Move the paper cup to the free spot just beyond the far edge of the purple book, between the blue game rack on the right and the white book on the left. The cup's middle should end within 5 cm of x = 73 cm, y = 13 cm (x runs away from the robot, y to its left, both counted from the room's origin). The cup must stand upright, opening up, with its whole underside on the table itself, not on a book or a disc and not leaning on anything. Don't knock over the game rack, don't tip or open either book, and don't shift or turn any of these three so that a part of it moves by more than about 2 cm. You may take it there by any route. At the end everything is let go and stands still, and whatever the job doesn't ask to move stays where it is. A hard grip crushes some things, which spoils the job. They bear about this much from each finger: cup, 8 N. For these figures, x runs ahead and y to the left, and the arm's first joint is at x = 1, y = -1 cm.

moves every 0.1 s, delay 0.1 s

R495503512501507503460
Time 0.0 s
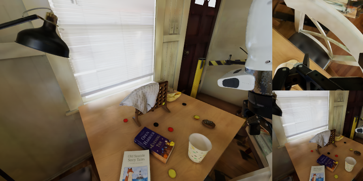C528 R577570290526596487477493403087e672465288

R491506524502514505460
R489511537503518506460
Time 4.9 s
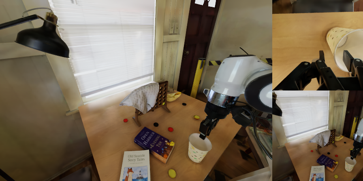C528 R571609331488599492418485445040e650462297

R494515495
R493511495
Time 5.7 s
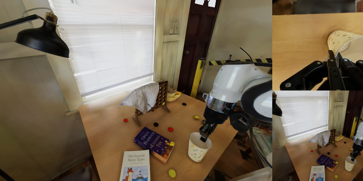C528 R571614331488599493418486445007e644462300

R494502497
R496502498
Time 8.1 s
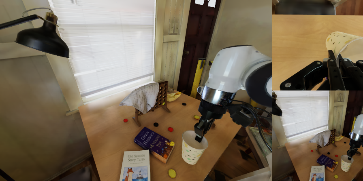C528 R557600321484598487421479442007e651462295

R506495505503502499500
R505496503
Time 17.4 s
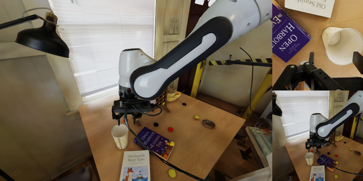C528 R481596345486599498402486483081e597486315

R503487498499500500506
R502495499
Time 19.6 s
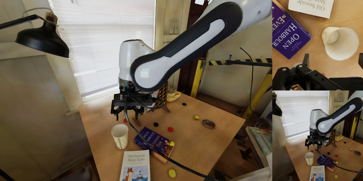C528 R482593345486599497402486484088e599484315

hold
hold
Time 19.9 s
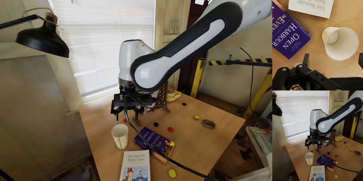C528 R482593345486599497402485484088e599484315

done
